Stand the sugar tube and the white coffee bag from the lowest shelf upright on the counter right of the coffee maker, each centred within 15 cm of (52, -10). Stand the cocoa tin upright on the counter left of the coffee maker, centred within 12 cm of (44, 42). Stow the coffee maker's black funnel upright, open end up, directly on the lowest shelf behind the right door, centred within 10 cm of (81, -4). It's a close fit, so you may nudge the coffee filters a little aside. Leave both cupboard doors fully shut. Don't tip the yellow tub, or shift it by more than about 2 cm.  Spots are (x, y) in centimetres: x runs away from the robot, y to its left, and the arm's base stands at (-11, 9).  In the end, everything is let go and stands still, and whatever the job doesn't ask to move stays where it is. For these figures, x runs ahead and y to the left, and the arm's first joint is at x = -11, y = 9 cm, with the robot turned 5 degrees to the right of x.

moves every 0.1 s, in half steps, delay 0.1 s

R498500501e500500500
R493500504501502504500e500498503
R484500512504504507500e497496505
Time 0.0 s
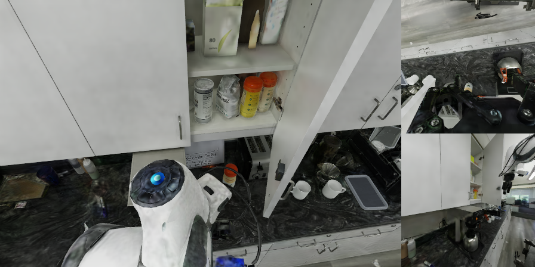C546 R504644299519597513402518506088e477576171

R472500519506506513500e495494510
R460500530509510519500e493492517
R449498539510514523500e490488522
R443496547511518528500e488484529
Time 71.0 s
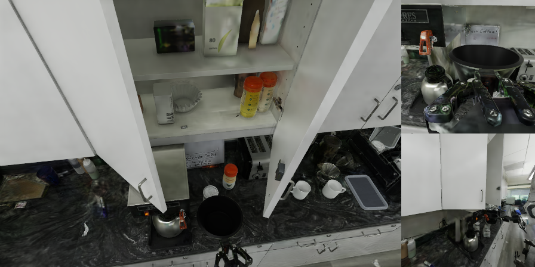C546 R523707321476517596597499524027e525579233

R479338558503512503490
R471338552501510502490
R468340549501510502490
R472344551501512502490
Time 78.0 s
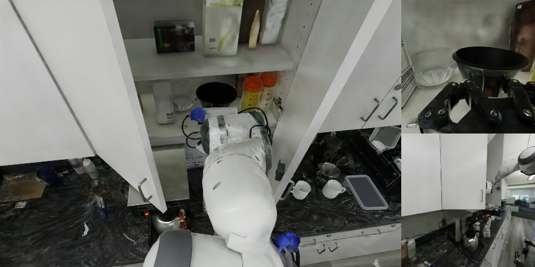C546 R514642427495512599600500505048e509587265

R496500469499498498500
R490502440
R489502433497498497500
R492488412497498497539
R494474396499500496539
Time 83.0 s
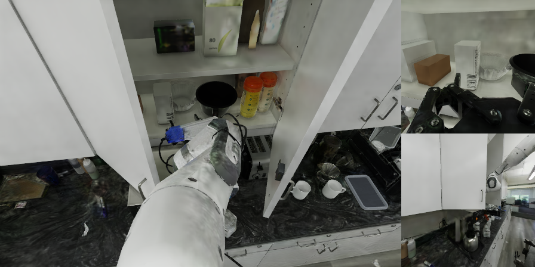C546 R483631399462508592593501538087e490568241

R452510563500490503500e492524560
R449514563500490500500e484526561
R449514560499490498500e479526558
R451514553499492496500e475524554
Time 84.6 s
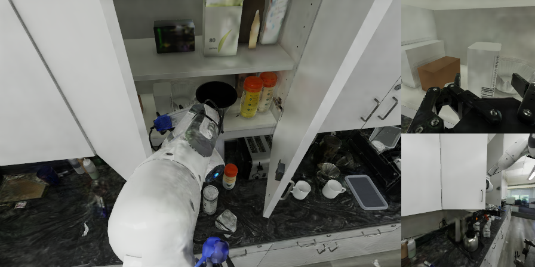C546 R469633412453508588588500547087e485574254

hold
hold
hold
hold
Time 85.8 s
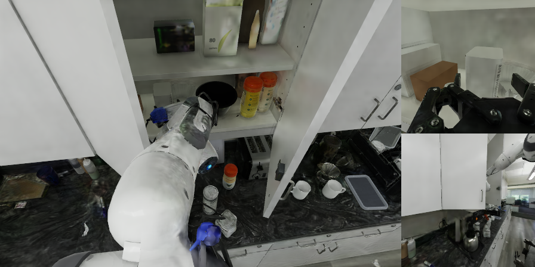C546 R465631422456508589590500545087e484578260

R479508561500502500500
R485508547
R494506527
R499504511497502500500
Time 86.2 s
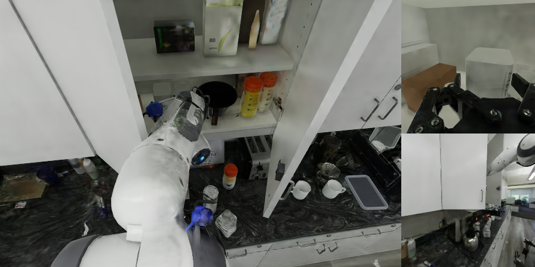C546 R462632428456508589590500544087e483582266

R503502503
hold
R500498500500500500460
R500498500500500500460
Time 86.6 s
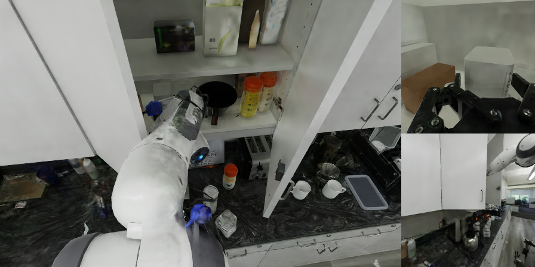C546 R462633429457509590590500543086e483583266

R500498500500500500460
R500500500500500500460
R500500500500498500460
R500500500500498500460
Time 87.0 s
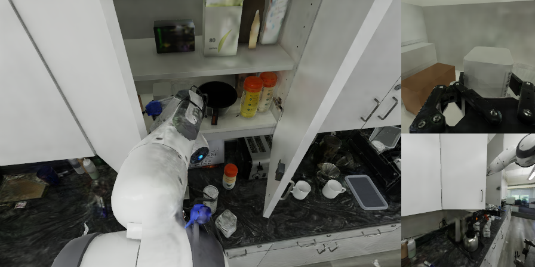C546 R462633429457509590590500543075e483583266

hold
hold
hold
hold
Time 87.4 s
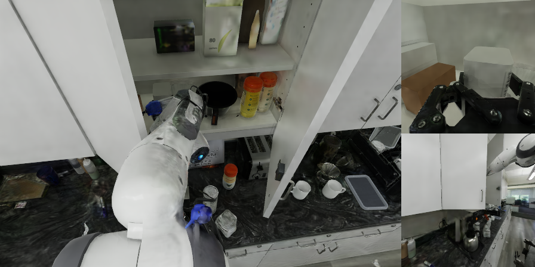C546 R462633429457510590590500543075e483583266

R502470499503500500490
R502442496
R502444496
R503446495
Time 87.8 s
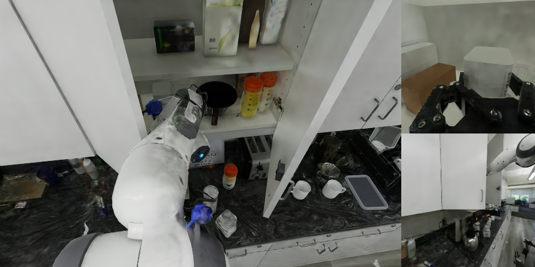C546 R462632429456510589590500544075e483582266

R505458493
R503468492
R503474492
R503474492
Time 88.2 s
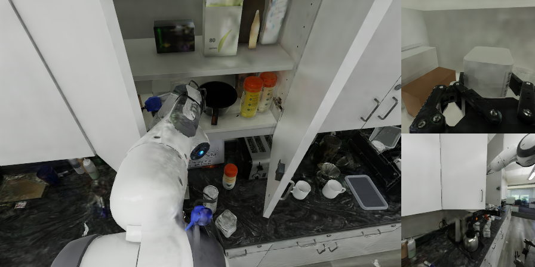C546 R462629429456510589590500544075e483582266

R503476492
R502482493
R502490493
R500500494
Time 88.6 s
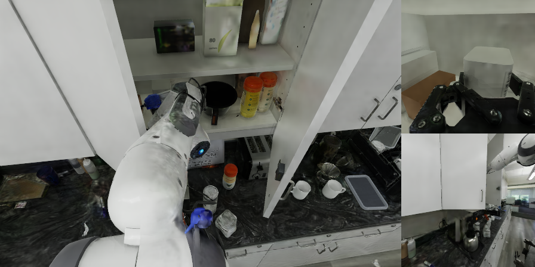C546 R462625429457508590590499543075e483581265

R500506494
R500508497
R500506497
hold
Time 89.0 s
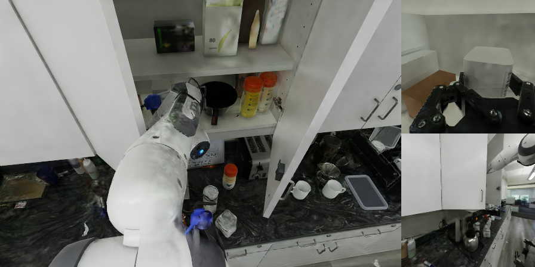C546 R462626428457509590590500543075e483581264

hold
R501496502
R501496502
R501496502
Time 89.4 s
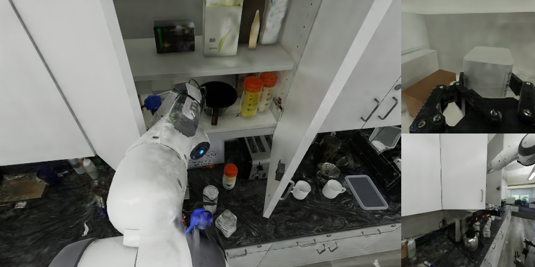C546 R462626428457509590590500543075e483581264

hold
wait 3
R513498481
R525498459
R538496435
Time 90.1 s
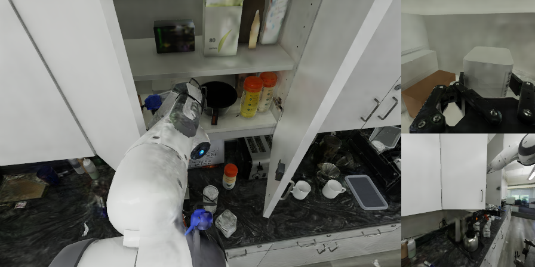C546 R463626427457509590590500543075e483580263

R547494417
R549492404
R534494423
R531494420
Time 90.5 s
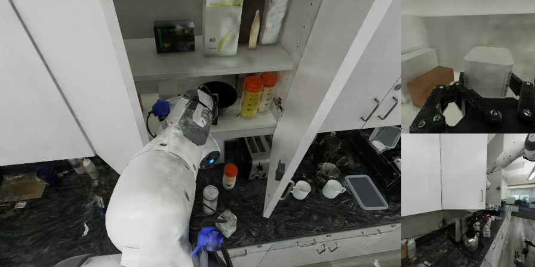C546 R470626419458509590591501542075e485575256

R531496417
R536498410
R529498424
R531494420
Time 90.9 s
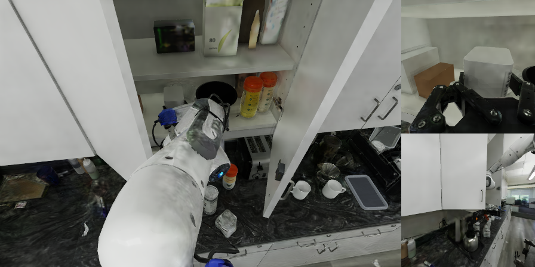C546 R477625409458508590591502542075e486571247

R530492416499496496490
R532490409499496496490
R524490424
R522486419497498497490
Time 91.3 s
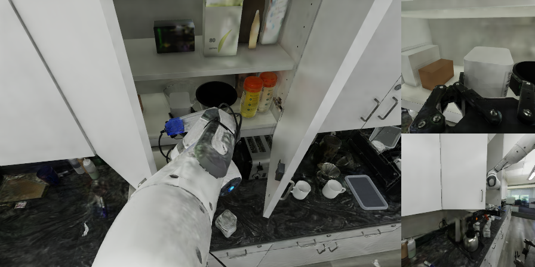C546 R483624398459509591591500541075e486567238

R524484415496498498490
R526480408495500497490
R521480423
R520476419494500500490
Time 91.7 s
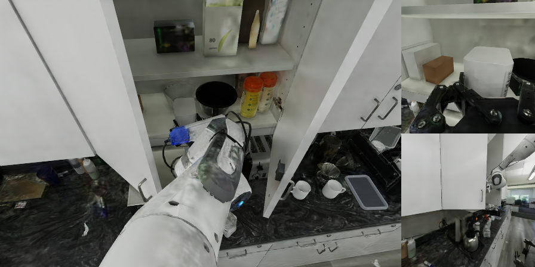C546 R488622388461510591592499540075e485565228

R520474416493502498490
R526474408493504498490
R522478425493504498490
R524478421492504497490
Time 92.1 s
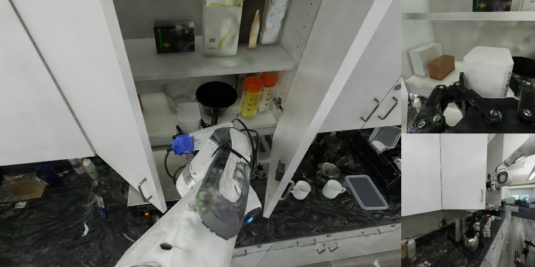C546 R491619377462512592592500538075e484563217

R526478417492504497490
R530478410489506496490
R525480425492506497490
R522482419493504498490
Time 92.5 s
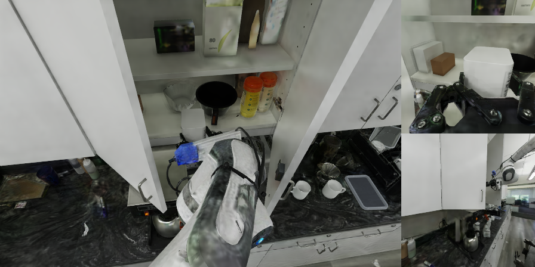C546 R495616366464514592593500536075e482564205

R520486416495500497490
R523492405495498497490
R519492425
R511496419500494500490
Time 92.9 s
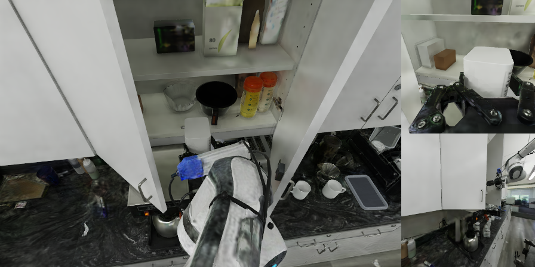C546 R499615354465517592593500536075e480566194

R503502415501488502490
R502510405501484502490
R502508424501486502490
R495514425503482503490
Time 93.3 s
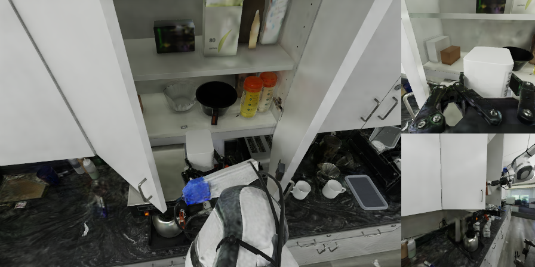C546 R500617343461517590592500540075e478569184

R487524424505476503490
R484534418507472505490
R492528436505478503490
R490532437507478502490
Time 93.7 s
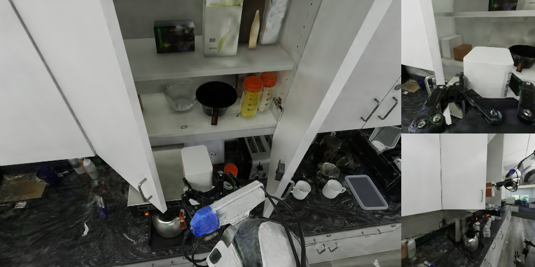C546 R498623330449513585586502551075e478572177

R486536435508474501490
R484544427510470502490
R493534443508476501490
R494538441507476502490
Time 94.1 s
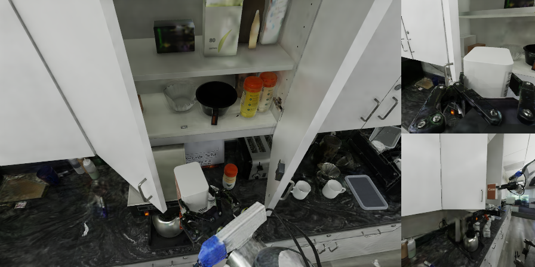C546 R494628321440508579580502560075e479573175

R491544441507474502490
R490554434507468502490
R498548449506476500490
R499552448504476502490
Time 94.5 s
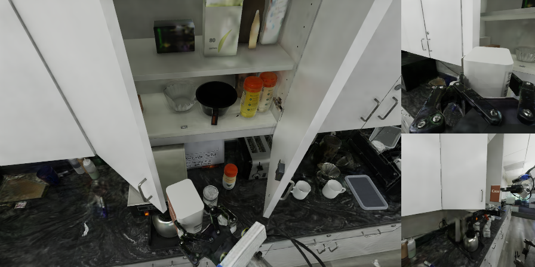C546 R491634312430503571571501570075e482572176

R497556444503472503490
R492562433504468505490
R498552449503476503490
R492558457503476503490
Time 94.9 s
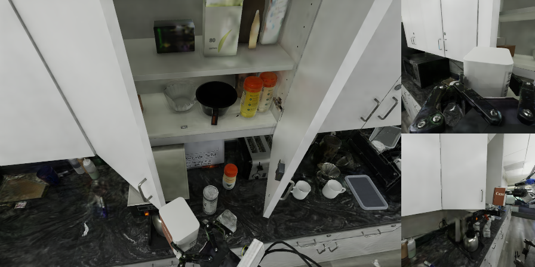C546 R488640302421498562562500579075e486570182

R482562458501472502490
R469570453501468502490
R477560464500474500490
R471562472497474500490
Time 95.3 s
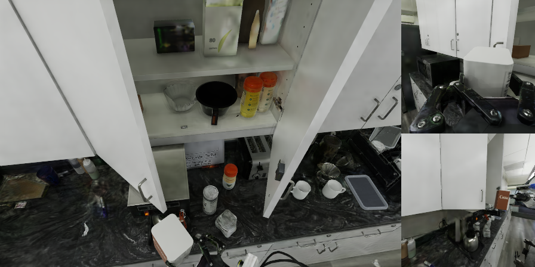C546 R483648295415494553553499585075e490567191

R462564478497474497490
R451568477497474497490
R460558482497478497490
R451560487497480497490
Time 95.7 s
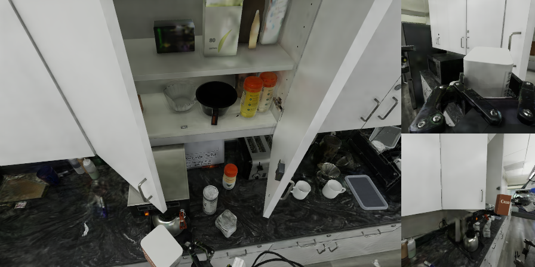C546 R476655292411494545545499589075e494565202

R442560492497480497490
R431562497497482497490
R443552502497484497490
R440554507496486495490
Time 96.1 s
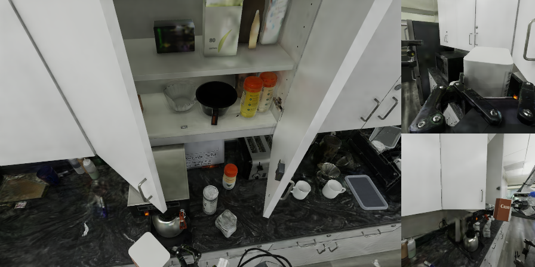C546 R468662290408495539539499592075e496565211

R437558513496488493490
R427562516496490493490
R438556511495490491490
R435560511495490491490
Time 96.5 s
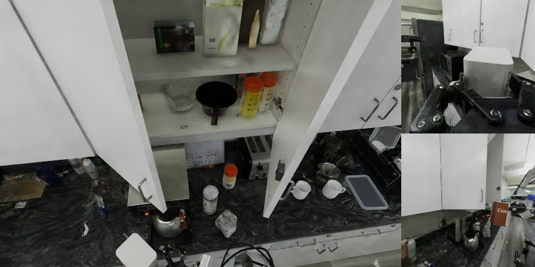C546 R457668292406495534535500594075e495565221

R434564513496490490490
R424568516496490490490
R437560510496490490490
R434564510496490490490
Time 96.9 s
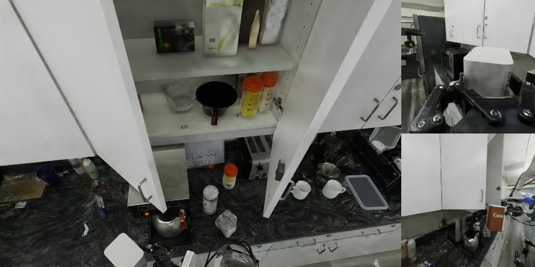C546 R447674294405498532532500595075e493566229

R431564512496490490490
R424568516496490490490
R437560513496488490490
R434564513496486490490
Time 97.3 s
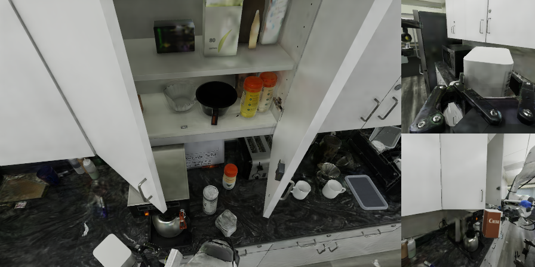C546 R438679295405499531531500595075e490567237

R431566515498486489490
R422570520498488489490
R434562515499488490490
R430566514498488491490
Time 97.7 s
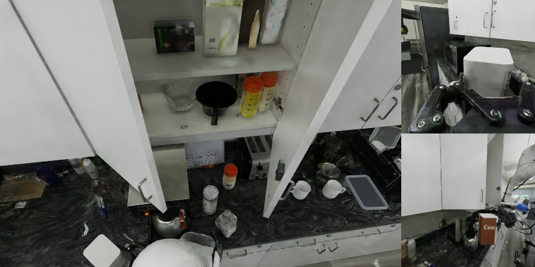C546 R429685297404502529529500596075e485569244

R429572516498488491490
R423578522496490490490
R435568517498490491490
R434574518498490491490
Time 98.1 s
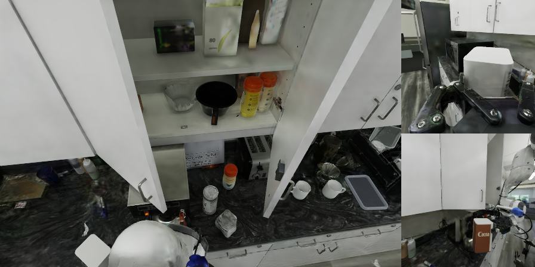C546 R420692300404504527527500596075e479573252

R432578522499492490490
R429586528499494490490
R439576521499494493490
R440582523499496493490
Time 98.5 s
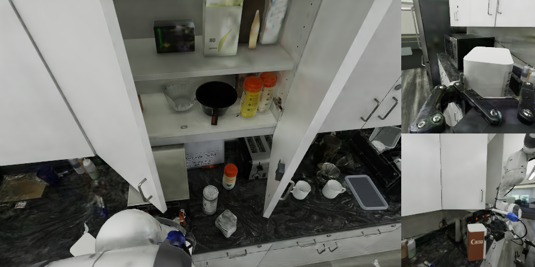C546 R411699303404506527527500596075e473578259

R444588527498498494490
R441596533498500494490e461572574
R450584525498498494490
R453588528499502496490
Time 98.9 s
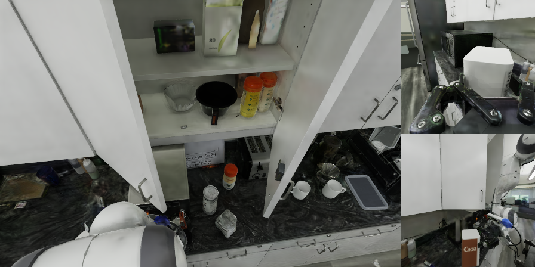C546 R405708308405508529529500596075e468584267

R458592534499506496490
R459600541499508496490
R464586532
R465590533500506497490
